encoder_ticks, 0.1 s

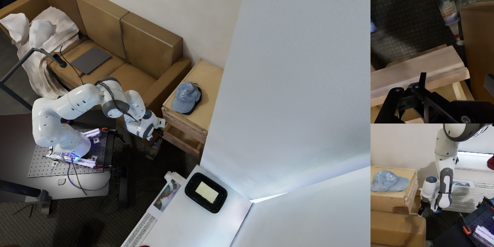R joints 17 68 -3 -113 -43 193 24, 465 199 -183, 11 13 -99, -55 83 5, 85. Camera 622 -485 1258, 4 45 -89, 100 -7 0
2240,2818,2014,760,1561,4240,2316,85

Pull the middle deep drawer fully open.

2138,2856,2086,863,1483,4176,2209,85
